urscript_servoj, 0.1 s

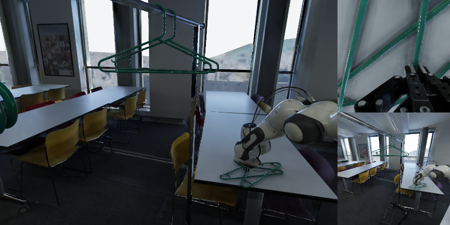R joints -2 52 -21 -92 8 152 45, 675 -295 20, 11 -27 -96, 92 40 -1, 8. Camera 56 728 710, 79 -55 -28, -57 -82 1
servoj([-0.0404, 0.9054, -0.3717, -1.6061, 0.1391, 2.6599, 0.7840])
rq_move(231)

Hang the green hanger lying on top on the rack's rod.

servoj([-0.0451, 0.9058, -0.3637, -1.6043, 0.1438, 2.6621, 0.7815])
rq_move(255)
